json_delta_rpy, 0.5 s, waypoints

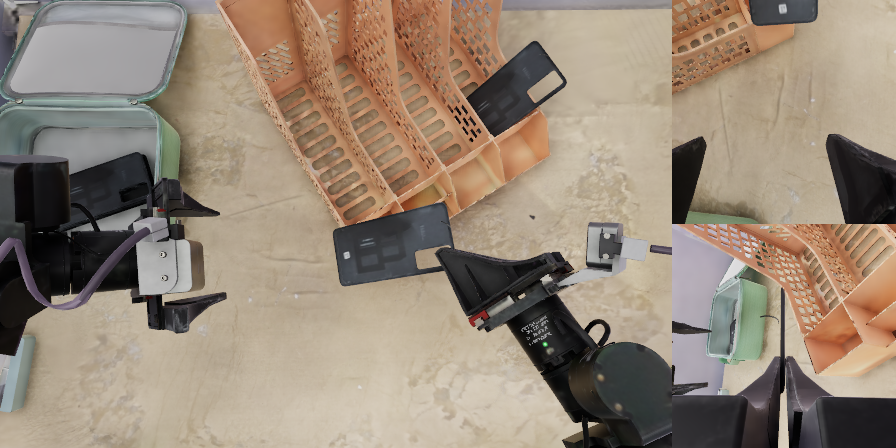R 332 -116 205, 85 46 -26, 7 -59 -81, 3. L 331 150 194, 9 -82 -56, -99 -10 -2, 88. Camera 299 1 713, 13 2 -99, -1 -100 -2

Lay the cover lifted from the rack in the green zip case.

{"right": {"position": {"x": -64.2, "y": 27.0, "z": 0.3}, "rotation": {"roll": 5.6, "pitch": 0.0, "yaw": -11.0}, "grip": 0.00}, "left": {"position": {"x": -41.6, "y": -75.7, "z": 28.8}, "rotation": {"roll": -8.7, "pitch": -3.0, "yaw": -3.7}}}
